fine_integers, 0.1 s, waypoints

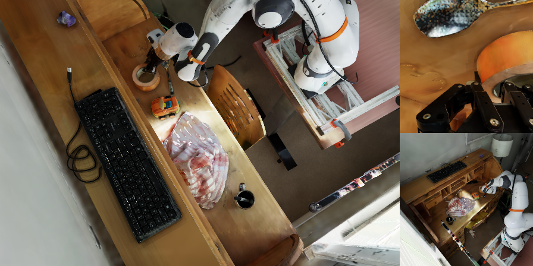R 628 -388 33, 49 -26 -83, 48 87 1, 26. Camera 759 337 1335, -15 -25 -96, -88 47 1
62816,-38811,3284,6455,24840,-1823,2582

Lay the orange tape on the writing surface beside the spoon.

62454,-38722,3409,6281,24806,-1982,0
